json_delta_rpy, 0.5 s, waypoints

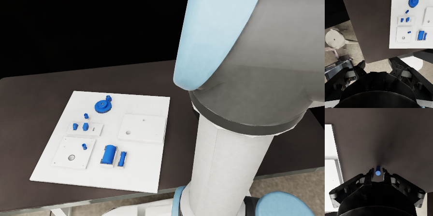R 382 -236 46, 1 0 -100, -26 -96 0, 27. L 299 430 251, 0 0 -100, -26 -96 0, 85. Camera -127 -14 708, 67 -8 -74, -15 -99 -2

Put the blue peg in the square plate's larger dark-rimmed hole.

{"right": {"position": {"x": 0.3, "y": -0.1, "z": 0.6}, "grip": 0.00}, "left": {"position": {"x": 0.0, "y": 0.0, "z": -0.1}}}
